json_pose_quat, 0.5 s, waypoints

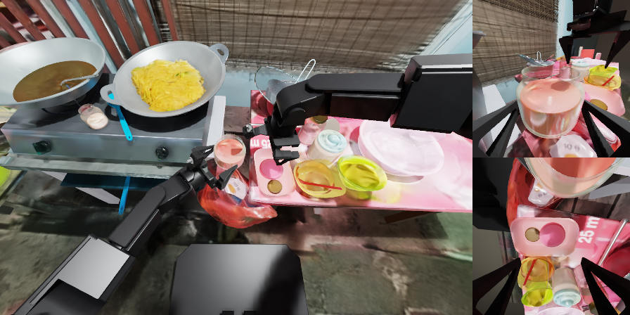R 516 -99 40, -3 0 -100, 99 10 -3, 96. L 509 59 -2, 66 -75 -2, -75 -66 0, 97. Base. Camera 218 27 491, 51 -1 -86, 0 -100 1
{"right": {"position": [0.516, -0.099, 0.040], "rotation": [0.012, -0.669, -0.743, 0.009], "gripper": 0.096}, "left": {"position": [0.509, 0.059, -0.002], "rotation": [0.290, 0.650, -0.294, 0.638], "gripper": 0.097}, "base": [0.000, 0.000, 0.000]}

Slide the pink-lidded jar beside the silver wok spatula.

{"right": {"position": [0.611, -0.082, 0.074], "rotation": [0.011, -0.654, -0.756, 0.007], "gripper": 0.097}, "left": {"position": [0.602, -0.040, -0.008], "rotation": [0.297, 0.644, -0.288, 0.644], "gripper": 0.075}, "base": [0.000, 0.000, -0.003]}
